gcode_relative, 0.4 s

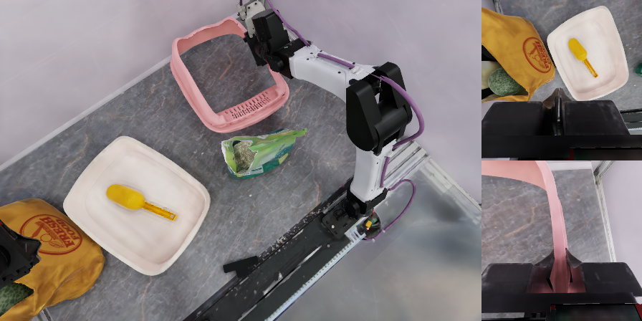R 543 -383 108, 74 -26 -62, -18 -96 19, 13. L 361 296 329, 58 -5 -81, -13 -99 -3, 0. Camera 147 -2 801, 21 -16 -96, -62 -78 0

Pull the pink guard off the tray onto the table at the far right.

T1 G91 G1 X-10.4 Y-48.4 Z-26.6 A-2.0 B-2.4 C-1.9 S0.0
